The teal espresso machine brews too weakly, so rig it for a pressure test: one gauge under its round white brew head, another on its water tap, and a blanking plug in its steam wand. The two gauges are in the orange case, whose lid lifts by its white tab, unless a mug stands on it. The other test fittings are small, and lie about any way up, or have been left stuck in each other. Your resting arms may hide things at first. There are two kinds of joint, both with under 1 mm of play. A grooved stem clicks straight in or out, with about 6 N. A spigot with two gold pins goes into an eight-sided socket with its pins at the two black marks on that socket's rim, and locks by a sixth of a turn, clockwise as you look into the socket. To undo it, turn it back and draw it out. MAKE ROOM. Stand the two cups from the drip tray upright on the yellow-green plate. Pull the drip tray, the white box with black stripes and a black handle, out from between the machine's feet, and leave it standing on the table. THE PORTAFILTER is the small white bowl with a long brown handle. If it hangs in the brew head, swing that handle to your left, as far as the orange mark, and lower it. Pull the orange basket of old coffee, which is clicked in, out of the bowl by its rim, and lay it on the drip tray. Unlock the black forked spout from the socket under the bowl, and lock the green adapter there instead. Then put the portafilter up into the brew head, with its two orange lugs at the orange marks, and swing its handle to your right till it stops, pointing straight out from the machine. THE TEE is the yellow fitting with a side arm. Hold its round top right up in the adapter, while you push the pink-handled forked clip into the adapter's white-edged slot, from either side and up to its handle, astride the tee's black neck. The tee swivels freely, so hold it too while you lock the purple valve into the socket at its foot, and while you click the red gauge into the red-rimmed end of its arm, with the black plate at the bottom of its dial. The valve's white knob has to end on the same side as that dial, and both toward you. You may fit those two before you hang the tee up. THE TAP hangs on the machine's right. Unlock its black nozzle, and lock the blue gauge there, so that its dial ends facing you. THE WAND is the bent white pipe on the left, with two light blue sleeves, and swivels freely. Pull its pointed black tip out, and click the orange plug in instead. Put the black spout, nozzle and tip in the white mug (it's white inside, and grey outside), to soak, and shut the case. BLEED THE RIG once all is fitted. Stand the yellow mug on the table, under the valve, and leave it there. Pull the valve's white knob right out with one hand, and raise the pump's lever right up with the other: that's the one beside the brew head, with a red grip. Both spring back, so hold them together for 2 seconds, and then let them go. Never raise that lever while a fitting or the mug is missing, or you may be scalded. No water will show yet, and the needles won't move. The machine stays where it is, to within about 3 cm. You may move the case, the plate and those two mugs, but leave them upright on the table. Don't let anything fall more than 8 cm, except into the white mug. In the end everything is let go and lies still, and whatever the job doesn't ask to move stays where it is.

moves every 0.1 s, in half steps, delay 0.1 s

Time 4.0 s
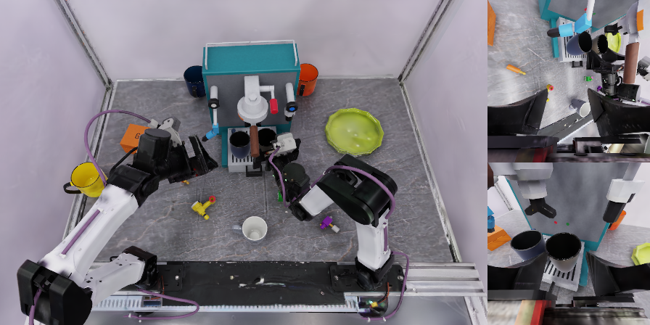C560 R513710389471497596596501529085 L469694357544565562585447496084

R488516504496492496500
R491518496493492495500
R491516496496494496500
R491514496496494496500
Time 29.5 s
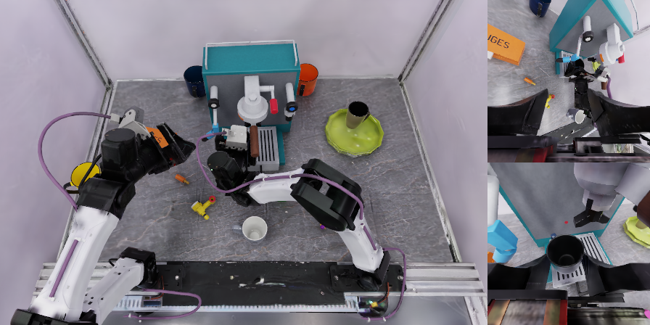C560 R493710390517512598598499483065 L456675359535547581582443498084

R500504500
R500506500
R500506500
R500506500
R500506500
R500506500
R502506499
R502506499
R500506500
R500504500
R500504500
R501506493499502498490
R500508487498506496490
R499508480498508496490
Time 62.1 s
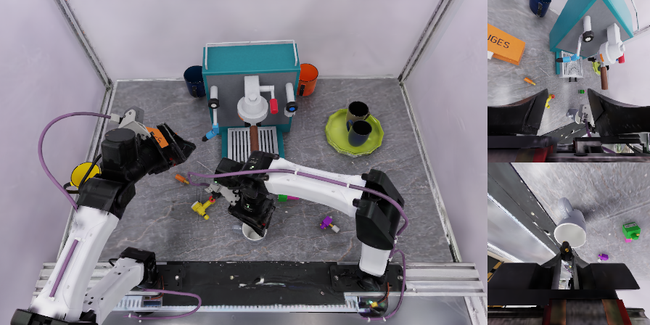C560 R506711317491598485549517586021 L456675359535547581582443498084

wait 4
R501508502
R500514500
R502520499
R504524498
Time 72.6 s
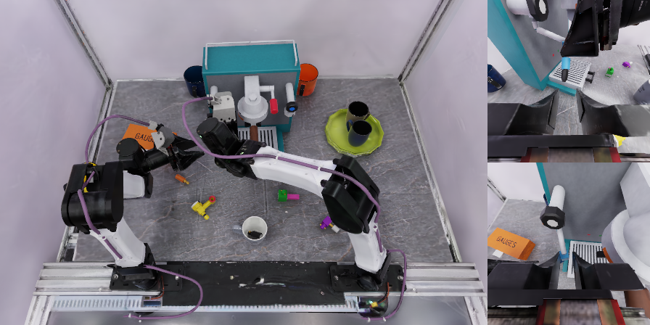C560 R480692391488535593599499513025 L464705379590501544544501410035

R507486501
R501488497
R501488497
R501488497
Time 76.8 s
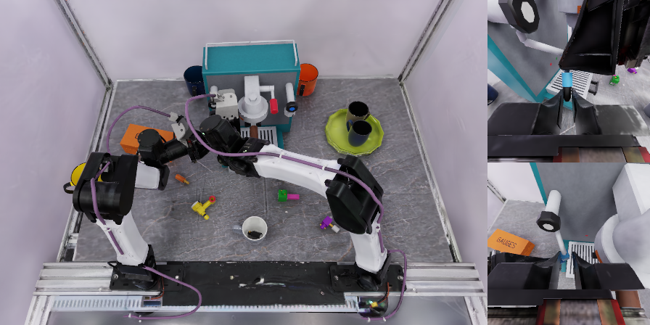C560 R482691391488535593599500513025 L476704385590501543543502410015

L499498503500498500486
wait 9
R513500504501504497500 L497508499496498500490
R525500510501510493500 L495516498491498500490
R536500513502514490500 L494522496487498502490
R547502517503516487500 L492528493485498501490
R555502521503520487500 L491536491481498503490
R566502525504524485500 L490542489479498502490
R575502529503526483500 L491548487474498502490
R584502534504530480500 L491556482472498503490
R581502533504528480500 L490562480468498503490
R579502532504528480500 L489568479466498504490
R579502532504528482500 L488572477463498503490
R579502532504528480500 L487578475462498504490
R579502532504528480500 L485582474462498504490
R579502532504528482500 L484584472462498504490
R579502532504528482500 L481586471462498504490
R579502532504528480500 L480588470462498504490
R579502532504528480500 L478592469462498504490
R579502532504528480500 L475592468462498504490
R579502532503526483500 L478590469463498503490
R577502533503526483500 L479586470464496504490
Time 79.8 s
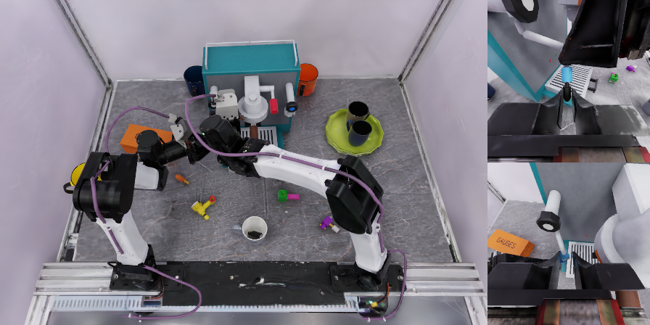C560 R482691391488535593599500512025 L475706385591502542542500409015

R563502527502522486500 L481584471466496504490
R548502521502516490500 L487574473468496503490
R548502521502516490500 L491540478483500502490
R538502517500512491500 L493522481491502500490
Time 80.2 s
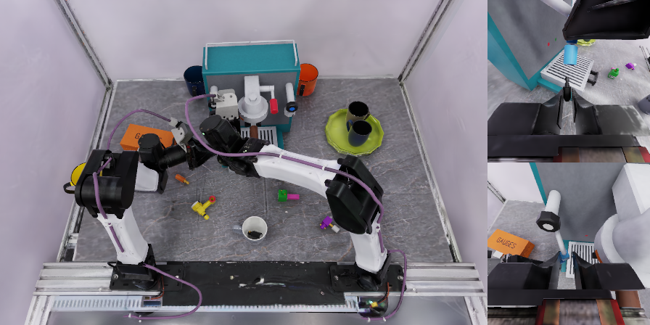C560 R482691391488535593599500512025 L473715383589509544545489412015

R531500513501510493500 L495518480494502501490
R523500511500508496500 L495514480
R523500511500508496500 L496514482
R517500507500506496500 L496506488
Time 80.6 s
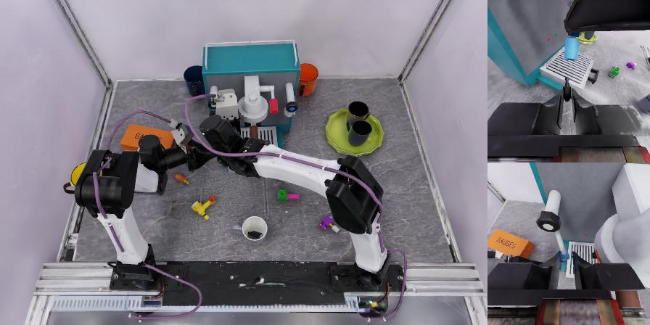C560 R482691391488535593599500512025 L473717382589511545546487412015

R512500505501504497500 L500500491
R506500504499502498500 L502498495
R501500502500500500500 L504498494
R500500500 L501496497
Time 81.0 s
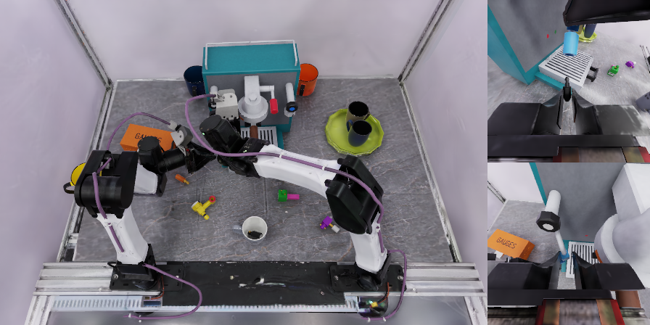C560 R482691391488535593599500512025 L472718381589512544546486412015

R500500500
hold
hold
hold
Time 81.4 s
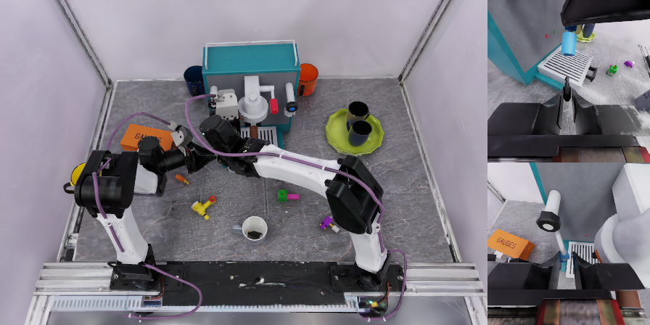C560 R482691391488535593599500512025 L472718381589511544545486412015

R500500487500502500507
R500500473500504500507
R499502449498502501505
R495502427
R496506411496496500500
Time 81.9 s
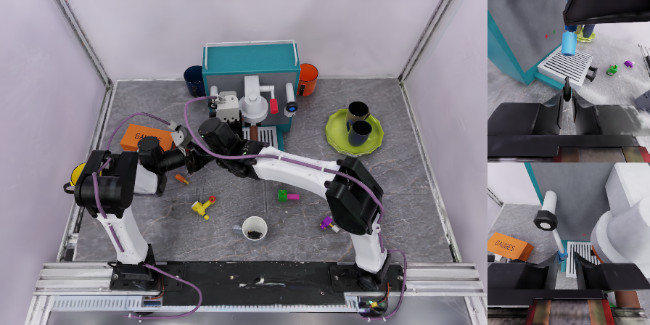C560 R483690390493532594600501507032 L472718381589511544545486412015

R491512406494492501500
R482526406488486504500
R479542405485482505500
R476548403480478510500
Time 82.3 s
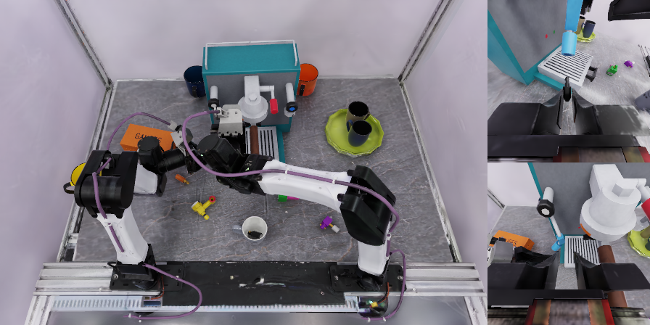C560 R485687380496529596600501504032 L472718381589511544545486412015

R474548399479476515500
R473548393474470524500
R473548388470464533500
R478552397465458538500
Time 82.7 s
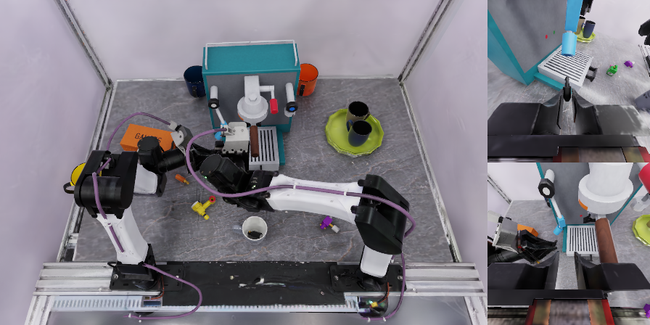C560 R487690366490532594599508507032 L472717381589511544545486412015

R472550409462454544500
R468546427462452546500
R465544439464454545500
R466542450466454539500
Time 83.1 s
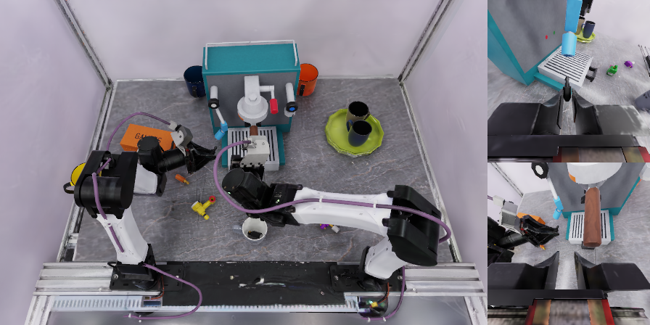C560 R492693357476537590596525515032 L472717381589511544545486412015

R467538456468456538500
R463534458469456536500
R462530456471456537500
R461526457470456535500
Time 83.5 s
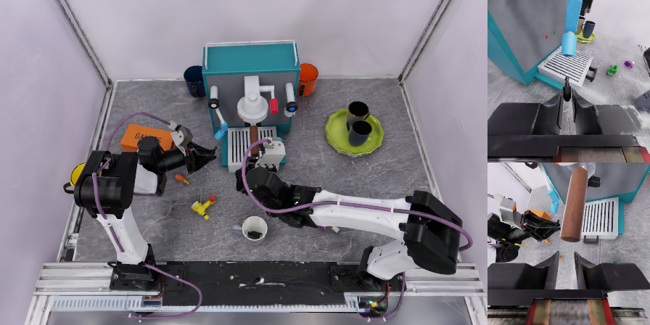C560 R496697356464540584589540519032 L472717381589511544545486412015

R463526458472456534500
R463522458472456534500
R465522457475456535500
R464520455475454535500 L500508500496500500490
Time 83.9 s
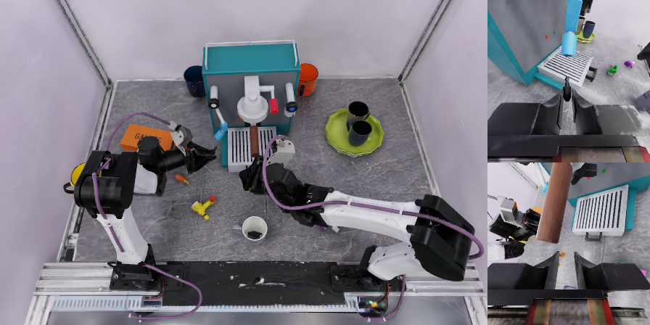C560 R498699356454541579582553520032 L472717381589511544545486412015

R464516455477454534500 L497516499494498501490
R464512455477454534500 L503522483487498511490
R462508454478454536500 L507528465481498521490
R462506454478454536500 L515522450479498529490
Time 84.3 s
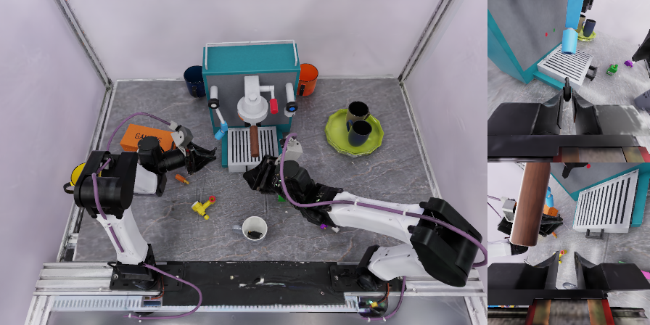C560 R500702356445540573574563521032 L472719380589514544546484413015

R462504456479454535500 L519512444480498532490
R461500457479454535500 L525516434478500536490
R461500457479454535500 L521524427472498538490
R459502458479452535500 L518526424470498539490
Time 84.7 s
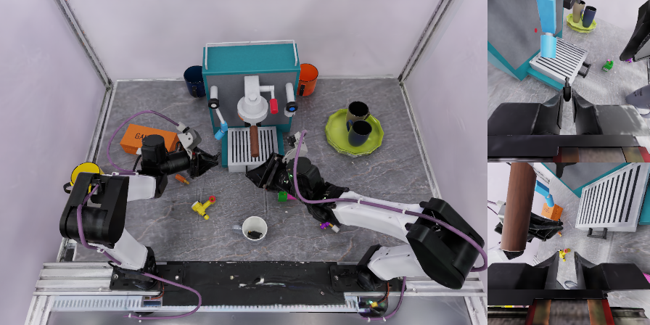C560 R502703357438537569566572521032 L475715374586525544548487413015

R459508458479452533500 L516522425470496539490
R460516460478452531500 L512518427473496540490
R462516459478452531500 L513510431474496542490
R462512461479452533500 L516496434477496543490
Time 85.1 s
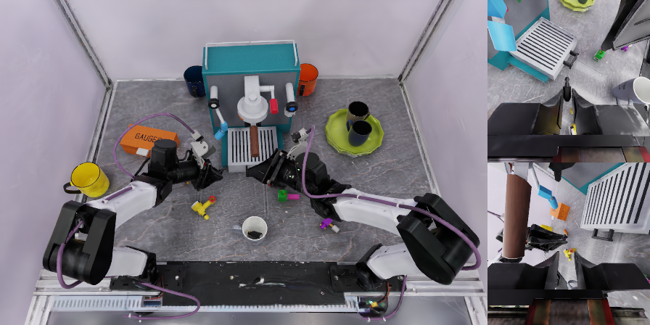C560 R502702359429532563555581520032 L478716362581543540549486414015

R463508462480452532500 L518484437481494543490
R463506462480452532500 L521480436483494542490
R464504460482452531500 L521480434483494542490
R464502460482454531500 L518480442483492538490
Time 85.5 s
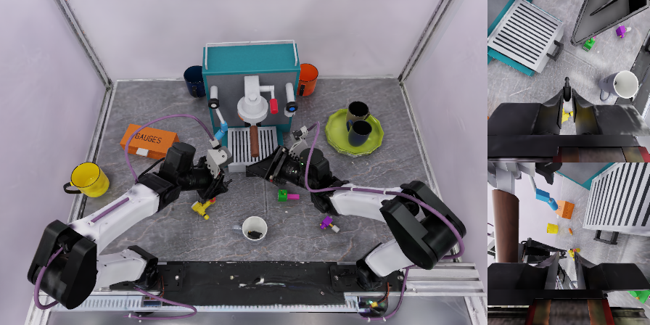C560 R501704362422527556542589517032 L484713349571562533549490413015

R465498462482454531500 L517480449484492535490
R466496463484454530500 L514482453485490532490
R468494467484454530500 L515484454485490532490
R465490470485454532500 L514488448482488536490
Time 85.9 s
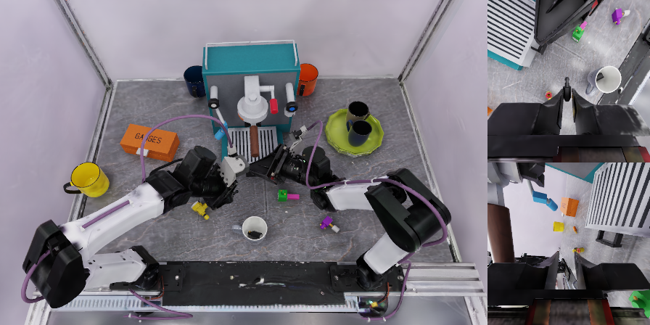C560 R501705363417522551533594513032 L487710341561573529549493413015

R463482476487454533500 L513496445480488541490
R464480478487454533500 L517498431477488552490
R465478479487452531500 L522496419474490560490
R468478485487452531500 L537500421473494563490
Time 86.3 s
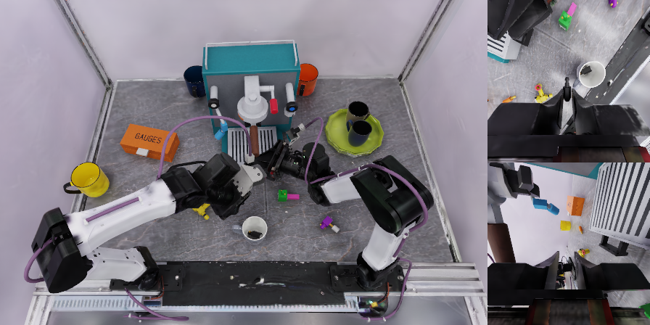C560 R499705367412514545519598507032 L492707329546586521549495413015

R468478489487452531500 L541506426475494562490
R471488492487456527500 L540516451482496549490
R472498494488458521500 L539518467487496538490
R479502479492462515500 L521512485494496523490
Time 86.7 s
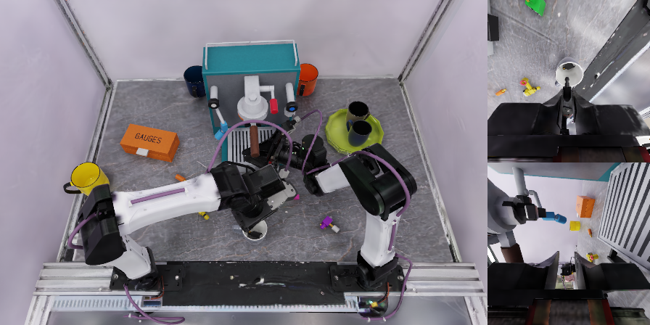C560 R496702374409505540506600502032 L501707319523597509547497412015

R481506467496464509500 L511504495498496514490
R484508454497464504500 L502500499500496509490
R485512452499464503500 L504498498501496506490
R485514452498466501500 L507498501
